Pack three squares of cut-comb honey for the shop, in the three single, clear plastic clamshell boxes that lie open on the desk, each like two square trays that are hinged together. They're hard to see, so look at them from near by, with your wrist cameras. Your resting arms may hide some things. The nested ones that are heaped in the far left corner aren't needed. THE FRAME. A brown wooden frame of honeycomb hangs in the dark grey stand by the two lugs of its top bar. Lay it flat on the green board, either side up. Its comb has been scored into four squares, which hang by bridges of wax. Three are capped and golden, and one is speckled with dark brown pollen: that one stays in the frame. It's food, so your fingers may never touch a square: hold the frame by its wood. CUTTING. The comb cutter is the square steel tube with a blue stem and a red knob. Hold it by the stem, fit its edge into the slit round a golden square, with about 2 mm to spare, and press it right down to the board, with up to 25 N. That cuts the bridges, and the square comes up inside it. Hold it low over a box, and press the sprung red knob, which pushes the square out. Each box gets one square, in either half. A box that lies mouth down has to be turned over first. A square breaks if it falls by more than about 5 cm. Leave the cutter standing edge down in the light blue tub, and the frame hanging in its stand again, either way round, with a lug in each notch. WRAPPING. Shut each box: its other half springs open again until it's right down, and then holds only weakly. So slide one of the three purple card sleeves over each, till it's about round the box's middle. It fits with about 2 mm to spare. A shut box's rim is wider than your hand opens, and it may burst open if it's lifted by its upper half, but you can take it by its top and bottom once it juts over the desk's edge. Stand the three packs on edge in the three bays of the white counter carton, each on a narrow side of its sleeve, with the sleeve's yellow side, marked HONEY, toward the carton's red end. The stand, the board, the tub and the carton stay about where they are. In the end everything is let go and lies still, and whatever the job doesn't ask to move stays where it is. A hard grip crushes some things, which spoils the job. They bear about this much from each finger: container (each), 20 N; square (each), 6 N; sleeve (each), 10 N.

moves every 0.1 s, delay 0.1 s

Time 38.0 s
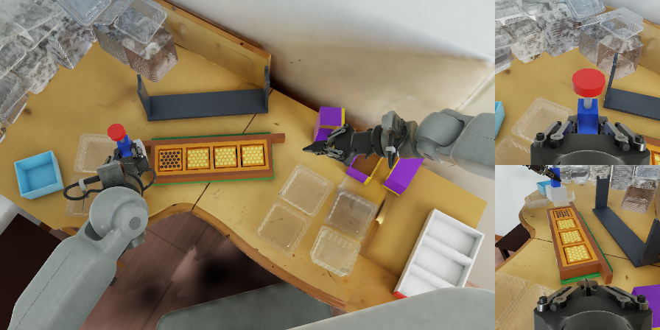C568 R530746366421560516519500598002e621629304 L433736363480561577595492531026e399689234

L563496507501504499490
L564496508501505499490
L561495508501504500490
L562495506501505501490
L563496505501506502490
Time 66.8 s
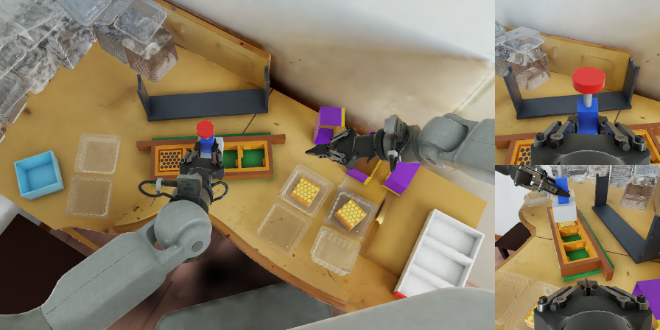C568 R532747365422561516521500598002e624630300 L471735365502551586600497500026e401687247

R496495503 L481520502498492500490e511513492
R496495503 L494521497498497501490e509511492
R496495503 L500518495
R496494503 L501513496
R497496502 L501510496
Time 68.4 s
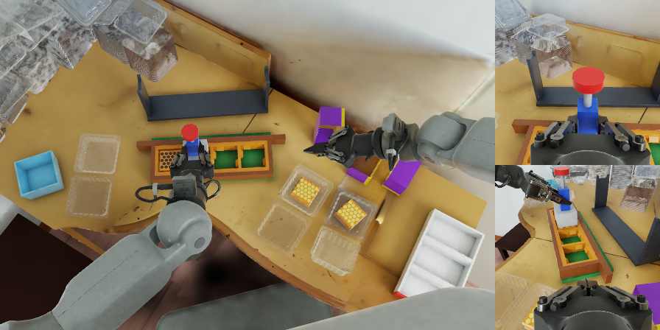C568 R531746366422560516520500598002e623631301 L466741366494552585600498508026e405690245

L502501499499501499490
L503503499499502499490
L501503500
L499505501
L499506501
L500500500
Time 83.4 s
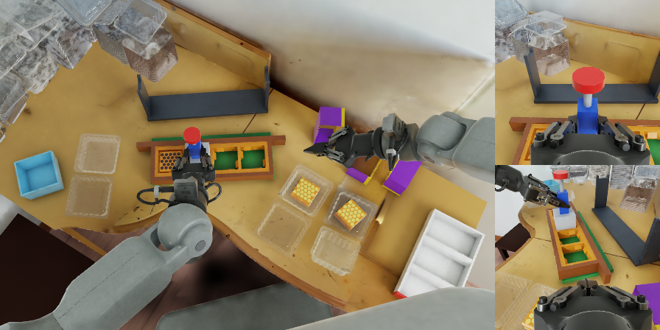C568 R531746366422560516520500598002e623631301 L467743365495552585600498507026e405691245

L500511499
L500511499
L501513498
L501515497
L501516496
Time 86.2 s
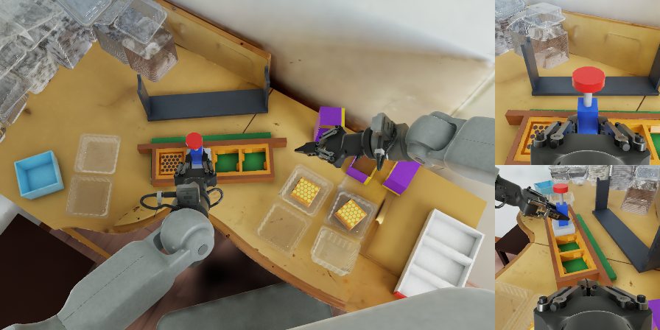C568 R520743365422561517521500598002e621630304 L468747364496553585600498507026e404690243

R437478494 L499468505e498499499
R436477492500500501500 L477474508502505500490e480488489
R436478493501501501500 L454486509502510500490
R436478492501501502500 L431495510501510502490
R436479491500501501500 L431493513502510501490
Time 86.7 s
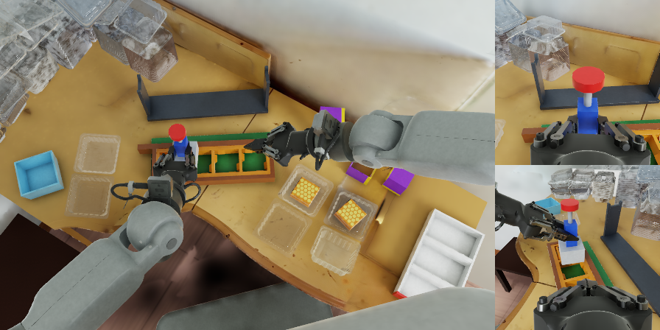C568 R493734363423560521526499597002e613629311 L457739365506552585600497495026e396685239

R436480491500502501500 L431494513502508501490e472474480
R435479490500502501500 L429496513501507501490e480480482
R438481489500502501500 L429498512501505501490
R439481489500501501500 L427498511501503501490
R449486489499501501500 L434499512
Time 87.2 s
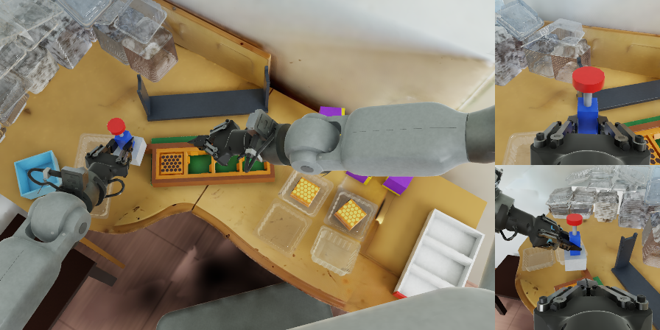C568 R461723360424559526532499595002e597630321 L421739368521552583598496478026e383671230

R458488491500501501500 L440500512501500501490
R474494494 L465506508
R483496496 L481511505e505509501
R493500500 L496510502e506511500
R497501500 L499507501
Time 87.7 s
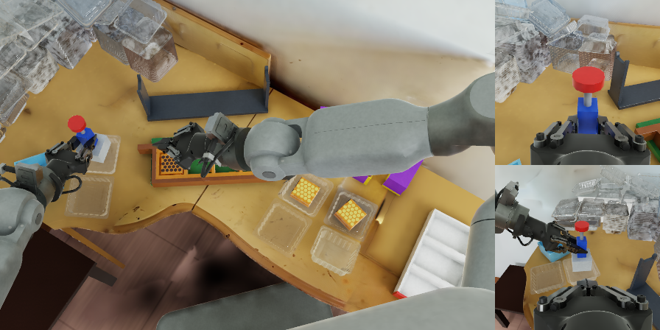C568 R449719357423558527533500594002e587631325 L406742370520552583597497478026e381669230

L496500503
L497497503
L499497503
L499496503
L499496503
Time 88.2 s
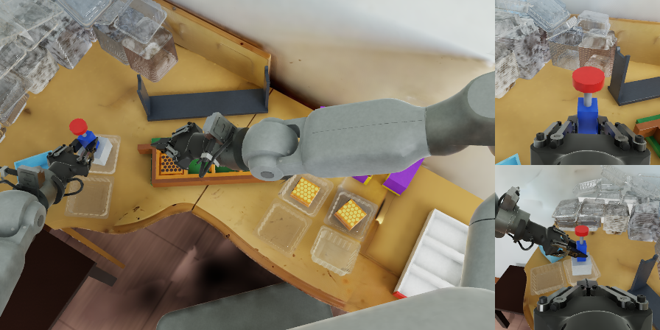C568 R448719357423558527533500594002e587631325 L405744370520552583598497478026e382671230

L498497503
L499497502
L499498501
L499498501
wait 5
R493499502500501501500 L500501500501501501490
R486499505 L500502501501502501490
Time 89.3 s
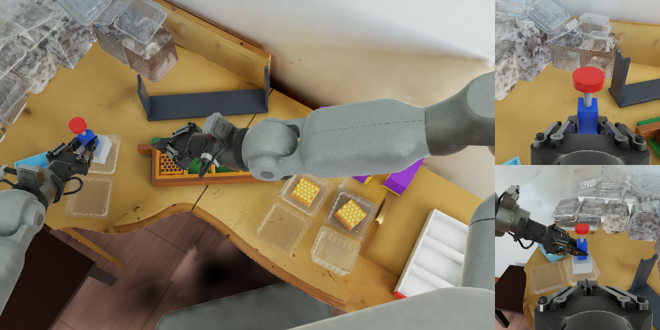C568 R448719357424558527534500594002e585632325 L405743371520551584598497478026e382671230

R468498510501500503500 L500504499
R454497515502500505500 L499503499
R445497515502500506500 L501502499
R443498514502499506500 L501502499
R445498514501499505500 L500502499
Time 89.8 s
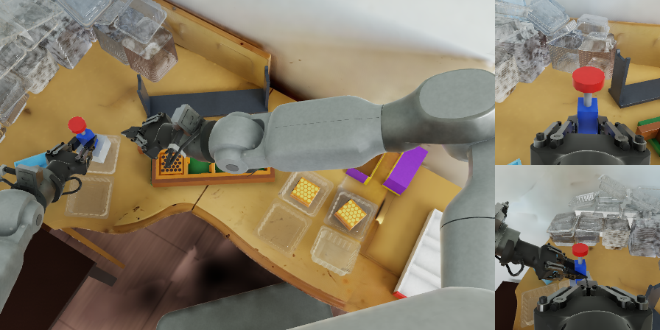C568 R430718365420552530535500594002e571637328 L405743371521551584597498477026e382671230

R448499514501499504500
R457500511501500503500
R466504508
R477508504
R484511503
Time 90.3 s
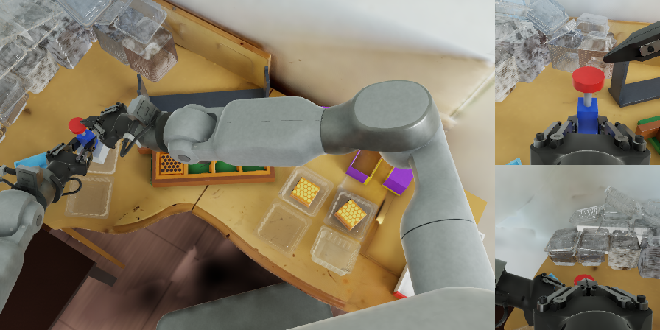C568 R408719371418548531535500594002e552644328 L405744371521551584597498477026e382671230

R491514502e491517495
R494516501e495519495
R498517499
R500518498
R501517498
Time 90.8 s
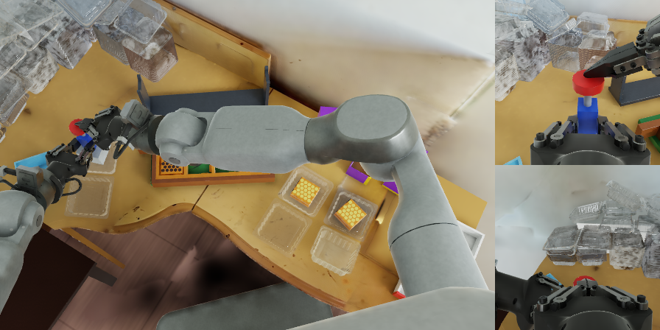C568 R405725372417547531535501594002e548650326 L404744371521551583597498477026e382671230

R502517498 L501498501
R503516498 L502497502
R504515497e501512496 L502497502
R503510497e502510497 L500497502
R502507497 L500498501
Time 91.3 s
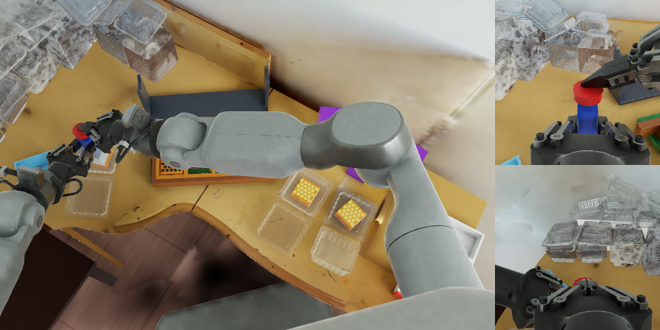C568 R404728372417547531535500594002e547653325 L405744370521551583597498476026e382671230

R502505498
R502505498
R502505498
R502505498
R501504498
R501503498
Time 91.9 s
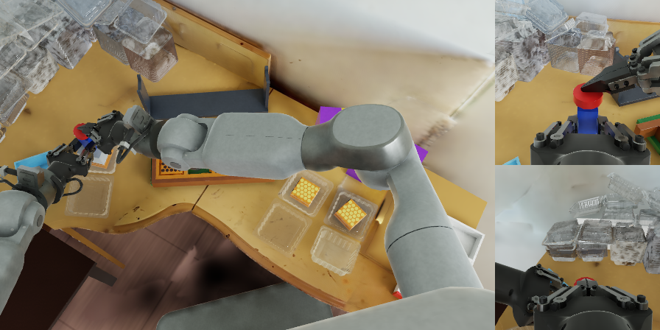C568 R405729372417547531535501594002e547654324 L405744371521551583597498476026e382671230

R501502499
R501502499
hold
hold
hold
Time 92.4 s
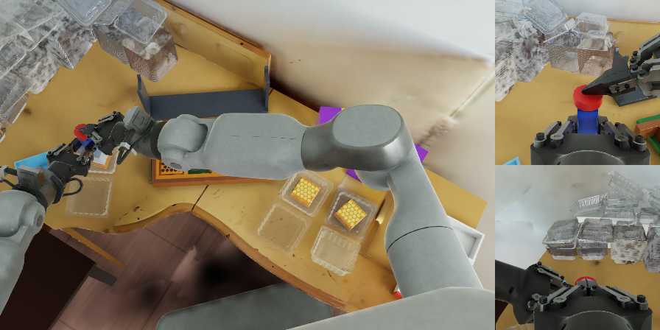C568 R405730372417547530535501594002e548654325 L405744371521551583597498476026e382671230

hold
R500495501
R500489501
R499475501 L499497500
R498463502 L499494500
R515459496 L495487498
R533460490e548485504 L490483495499498500490
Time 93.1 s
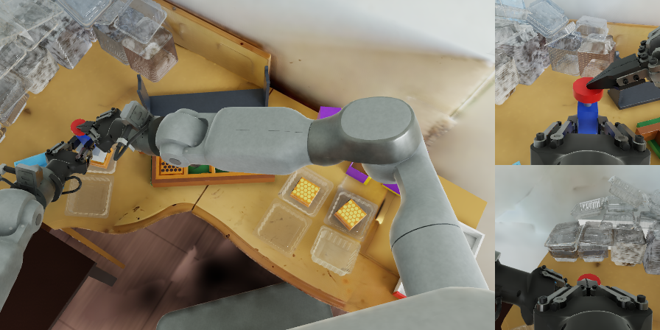C568 R407723370418549530534501594002e552650326 L405741371521550584597498476026e381670229

R549476493500498496540e552481503 L470482486499493500490
R555487498499496491540 L455483478499489499490
R558497507498493484528 L447495473498480500490
R559505511498491480509 L450504474498474500490e499503472
R559507516499492480500 L467513476498474499490e506514480
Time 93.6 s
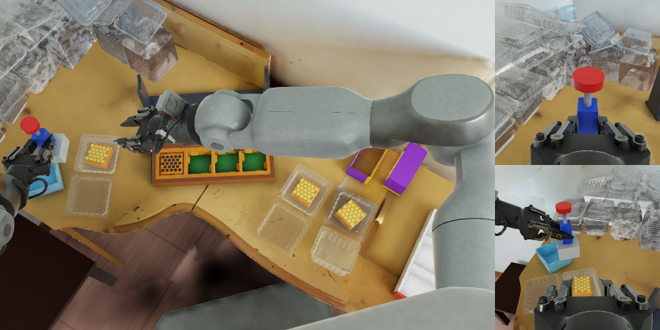C568 R433721365427566519525499597041e571638328 L383731364499549587600499502026e377664220

R559509516499493481500 L470517479498473499490
R558510516499493482500 L480516484499478498490
R558511515499493483500e499464500 L485514487499483499490
R558511515499494485500e497465499 L490512490498489499490
R558512515500494485500 L496510494499493499490
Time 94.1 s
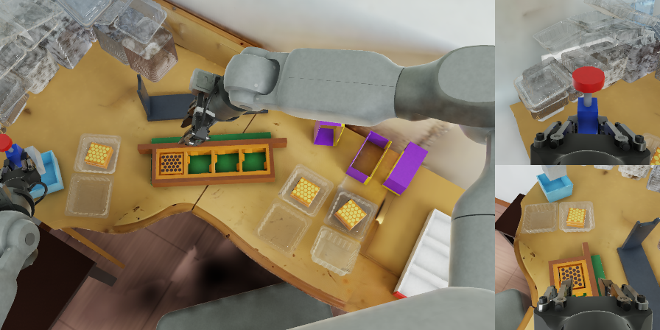C568 R465731369453588506509498600041e575623328 L370735356464550579591498542026e381671216

R556513513500494487500 L498508495499497500490
R556514511500495489500 L502509496
R557514512500496492500e506484497 L501508496
R557515512500497493500e507486496 L501507496
R558515512501498494500 L501508496
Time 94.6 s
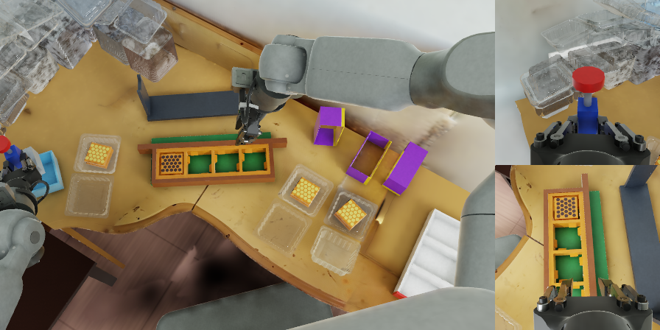C568 R496742373473596500499499600041e577615327 L369735356461550578588497546026e382672216

R555514511501498496500 L501508496
R547511509 L501506496
R537508509500500498500 L501504497
R523504507e505499498 L501502499
R512502506
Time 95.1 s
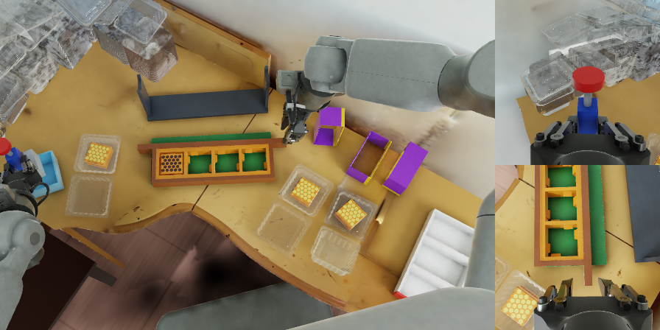C568 R522750377481598499497500600041e583614325 L369737355461551577589497546026e382672216

R503499504
R497496504
R494495504
R494495504
R494495504
R494495504
R496497503
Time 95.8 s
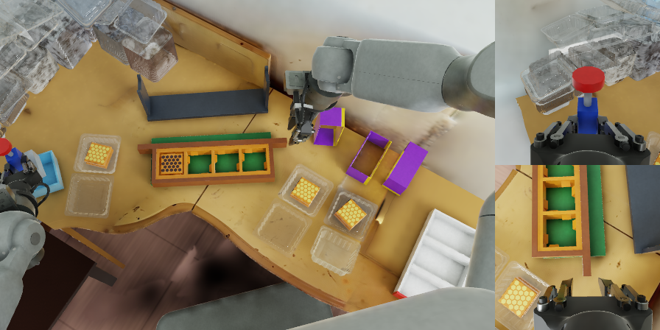C568 R524751377481598499497500600041e584615325 L369737355461551577589498546026e382672216

R497497502
R498498502
R499499501
hold
hold
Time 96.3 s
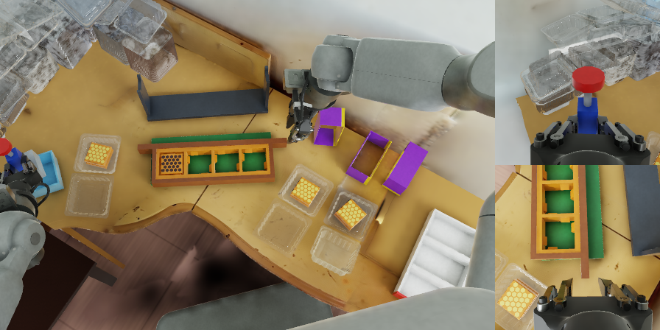C568 R523750378480598500497500600041e584614325 L369737355461551577589498546026e382673216

hold
L501511500
L502520500
L501518498
L499515498
L498512500
L498513499
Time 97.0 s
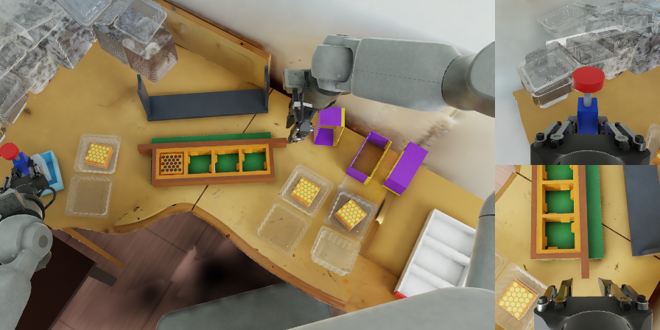C568 R523750378480598500497500600041e584614325 L370744355462551577589498546026e383675217

L498508499
L499507499
L500506500
L499507500
L499507499
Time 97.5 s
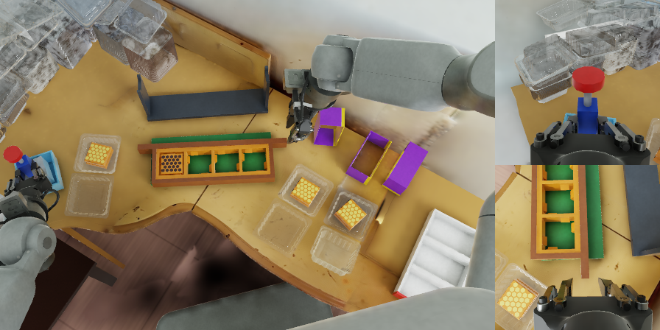C568 R523750378480598500497500600041e584614325 L370748355462551577589498546026e385677218

L499507499
L499508499
L499505499
L499502499
hold
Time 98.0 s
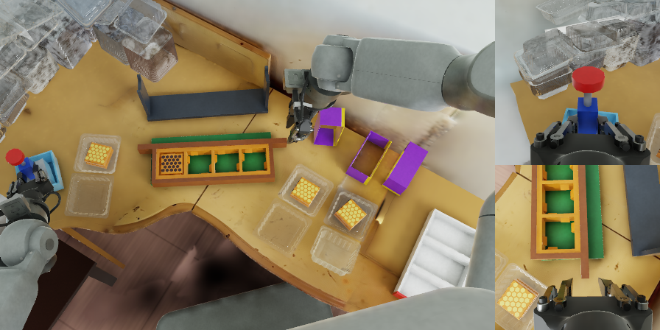C568 R523750378480598500497500600041e584614325 L370750355461551577589498546026e385678218

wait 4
L500500500500500500524
L500500500500500500524
L500500500500500500521
L500500500499500500507
hold
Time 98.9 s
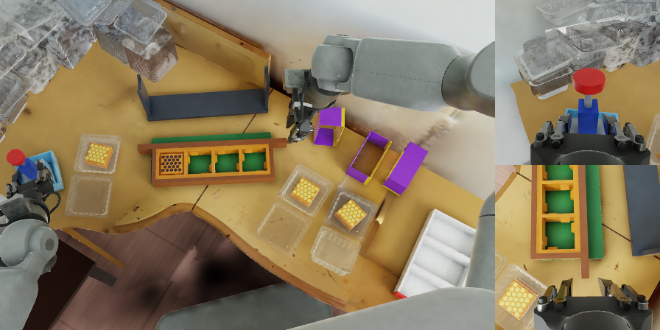C568 R523750378480598500497500600041e584614325 L370751355461551577589498546048e385677218

hold
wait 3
L502497496
L504494491
L509488479
L513483471
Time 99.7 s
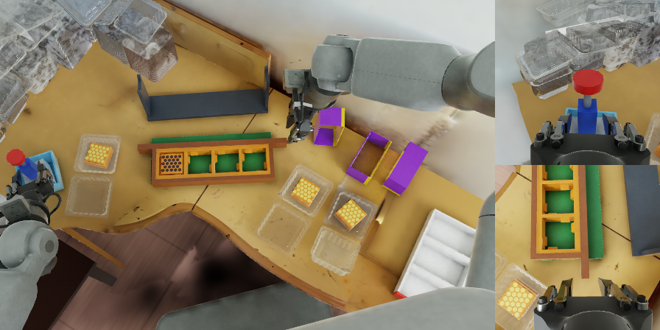C568 R523750378480598500497500600041e584614325 L371748352461551577589498546049e384676217

L528485481501509500492
L540490494501517500492
L548498505501524502495
L554503513501529503500e501501501
L552506515500530503500e503505507
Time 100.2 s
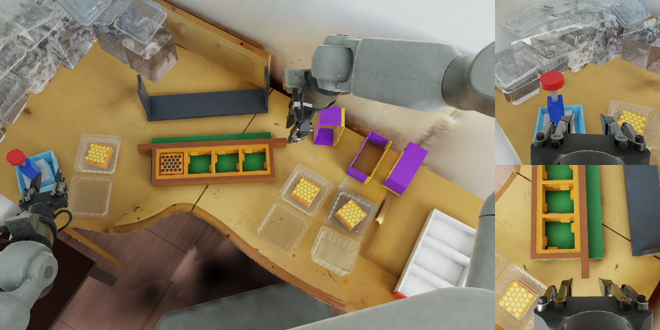C568 R523750378480598500497500600041e584614325 L389743349483549586598499519042e380669210

L546504517500528503500
L541504516499528505500
L539505515498528506500
L532505514496527508500
L529504514494527509500
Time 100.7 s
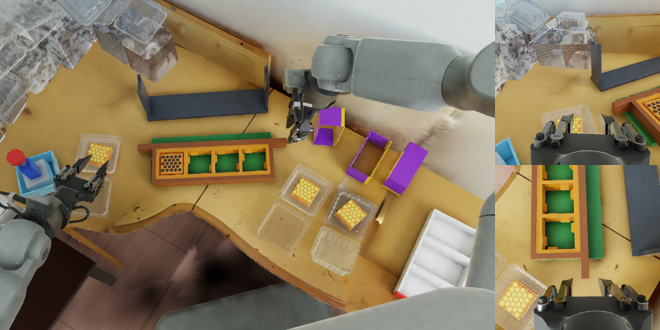C568 R523750378480598500497500600041e584614325 L415745358530553579591508460042e381670222

L525503514493527511500
L521503514493526512500e510499545
L518503513492524514500e512497547
L515504512491522515500
L512502511490521516500
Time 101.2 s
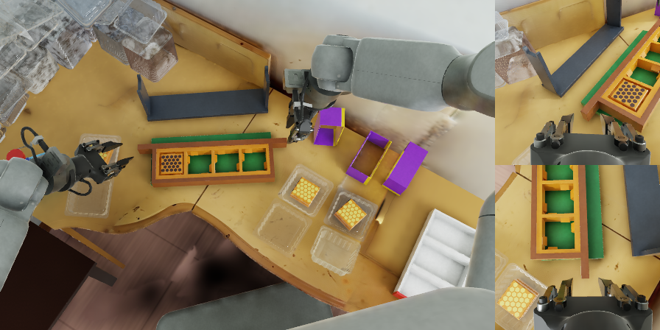C568 R523750378480598500497500600041e584614325 L426746364548570553562515423042e385668243

L509503510489520518500
L505503510489518520500
L502503509488516522500
L499504507488514523500
L499503508488514523500
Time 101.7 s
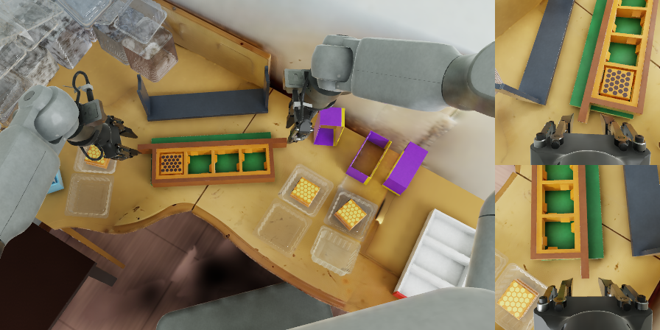C568 R523750378480598500497500600041e584614325 L431747369532593519527511404042e396659270

L497503506490511520500
L496502505492509517500
L494503502494505511500
L496502502497503507500
L494501500499501504500
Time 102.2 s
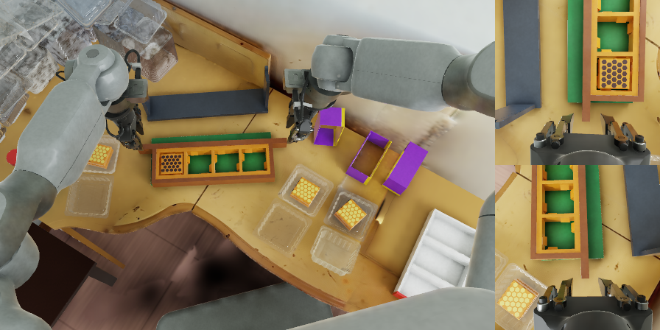C568 R523750378480598500497500600041e584614325 L432747372506600501508501400042e413652287

L497500499
hold
hold
hold
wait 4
R496511500500499500489 L498512501500500500487
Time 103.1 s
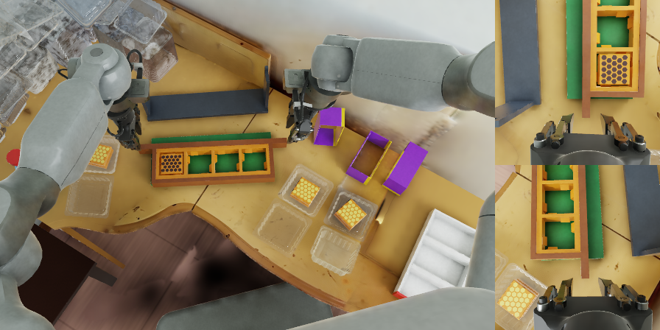C568 R523750378480598500497500600041e584615325 L431747372504600500507500400042e414652288

R493520500501498500489 L497521502499500500487
R495519498500499500492 L498520499499500500491
R496516497 L499517498
R496514500 L500515499
R496515498 L501516498
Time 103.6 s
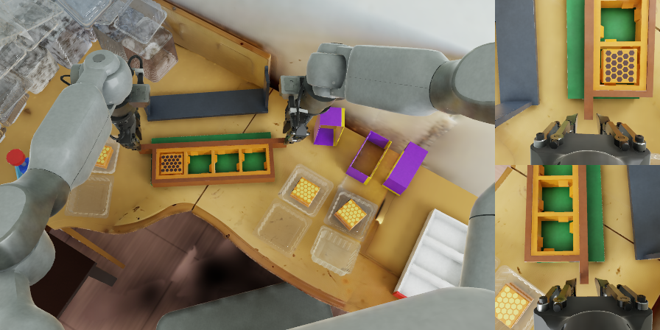C568 R521757378480598500495499600031e581619327 L430754373504600501507500400030e417655289

R497510498 L501511499
R497508499 L500508499
R497507500 L501508499
R497508499 L502509498
R498508498 L501509498
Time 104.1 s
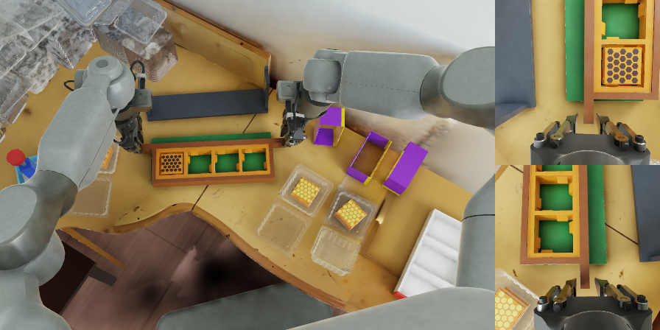C568 R520761378480598500495499600031e579622327 L430759373504600500507500400030e420657289

R497508498 L501509499
R498508499 L501509499
R498506499 L501507499
R498503499500500500470 L500504499500500500469
R498502499500500500470 L501503499500500500469
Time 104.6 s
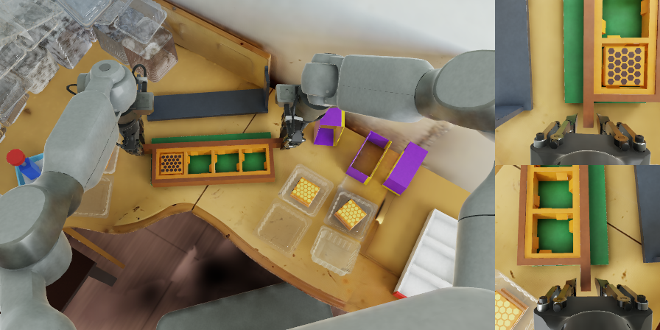C568 R520764378480598500495499600025e578624328 L430761373504600500507500400025e422658290

R499501499500500500482 L501503499499500499481
R499501499500500500487 L501502499499500499487
R499501499500500500487 L501502499500500500486
R499501500500500500487 L501502499500500500486
L501502499
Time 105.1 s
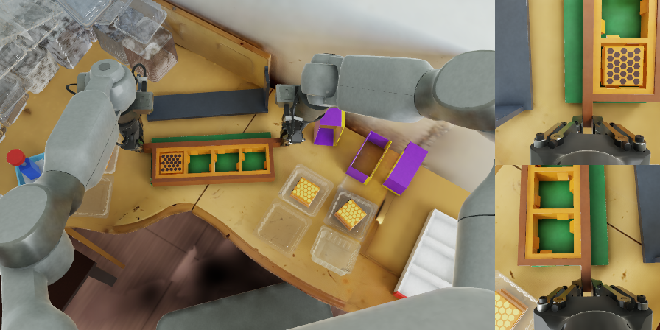C568 R519764378480598500495499600014e578624328 L430761373504600500507500400014e422658290

L501502499
L501502499
L501502499
L501502499
L501502499
L501502499
L501502499
R499490499 L501491499
R499479500 L501480499
R498475504505500500490 L501475504505500500490
R499476509510500501490 L501476509511500500490
R499482507514499501490 L503482507514501500490
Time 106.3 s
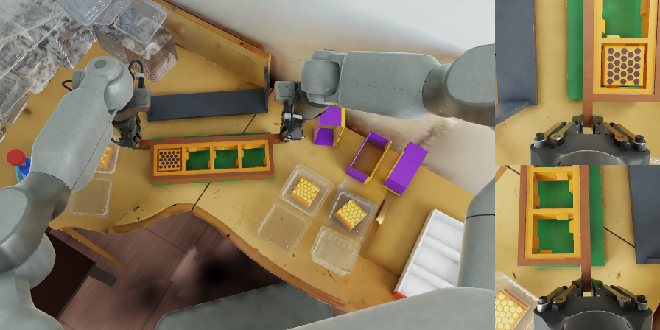C568 R519758379480598505495494600014e581620327 L430756373503600505508504400014e415656287

R500485509517500501490 L503484509517501500490
R500486508517499501490 L504486508518501500490
R500488506517499501490 L505487507518501500490
R500488507517500501490 L504487508518501500490
R500488507517500501490 L503487508518501500490
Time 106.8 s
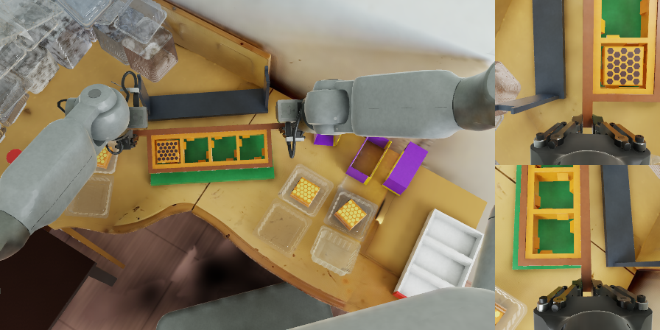C568 R518749385478590538495460591014e590616324 L429748378501592539508539408014e398657273

R499488507517500501490e504500498 L502486507518500500490
R499489506517500500490e500502500 L502487507517500500490
R499489507517499500490 L503488507517500500490e490518475
R498489508518499500490 L502487507518500500490e493521474
R500491506518499500490 L503488506518500499490
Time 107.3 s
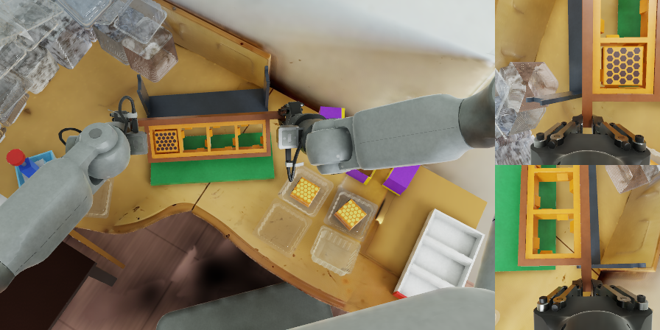C568 R517743390476574563496434575014e592618323 L428742382499576565507565424014e391663262

R499491506517499501490e492513504 L502488506517500500490
R499491507517500501490e488513506 L502487507518500500490
R498490508518499500490 L500487507518500500490
R497491507517499500490 L500489506517500500490
R498491508517499500490 L501488508517500500490e508524482
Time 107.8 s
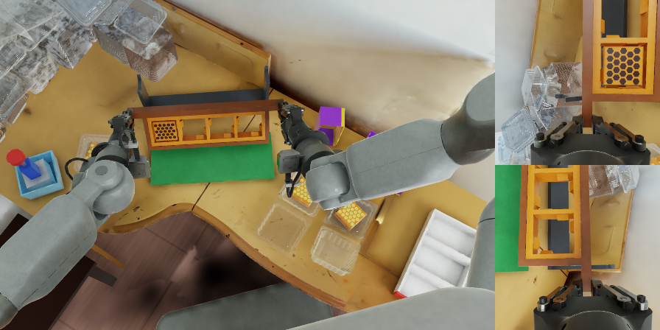C568 R516736394474549583497413550014e588627325 L427737386497551586505586449014e390672251

R498490509518500500490e483523505 L500488508518500500490e511526483
R498490509518500500490e480524505 L500489507518500500490
R497491508518499500490 L499489507517500500490
R498490509518499500490 L499488508518500500490
R498490509518499500490 L499489509518500500490e521523496
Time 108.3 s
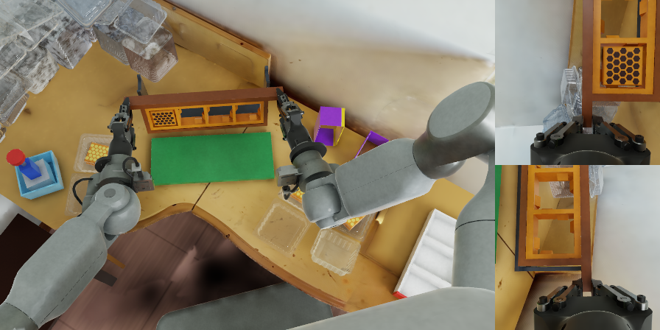C568 R516729398473518595499402519014e582639326 L427731389497520598504598481014e396682245

R497490509518500500490 L498489508518499501490e524523498
R497495505511500500490 L498494505510499500490
R497501501 L498499502
R498498501 L499496502
R498496501 L500495502
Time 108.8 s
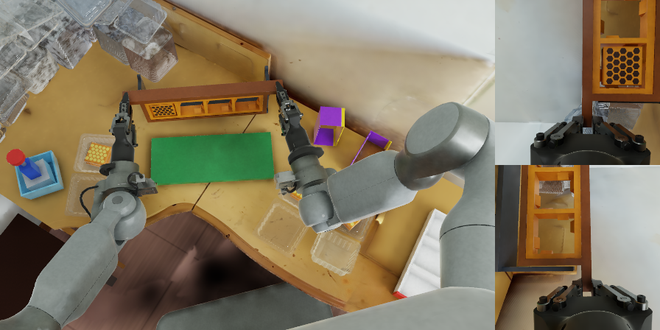C568 R515727400473500596500400500014e578649325 L427729391496502600502600498014e403689245

R498496501 L500495502
R499496501 L500495502
R499497500 L500496502
R499498500 L500496501
R499498500 L500497501
L501498501
